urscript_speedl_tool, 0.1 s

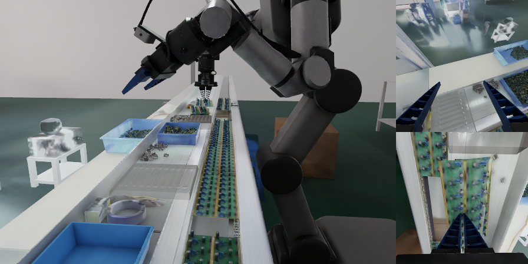R 40 232 1618, -1 100 0, -100 -1 1, 5. L -160 83 798, -75 59 29, 36 0 93, 101. Camera 311, 0 24 97, 100 0 0

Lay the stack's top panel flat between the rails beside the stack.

speedl(in_tool([-0.042, -0.089, 0.003, 0.05, -0.01, 0.05]), a=5) # right
rq_move(255) # right
speedl(in_tool([0.000, 0.000, 0.000, 0.00, 0.00, 0.00]), a=5) # left
rq_move(0) # left
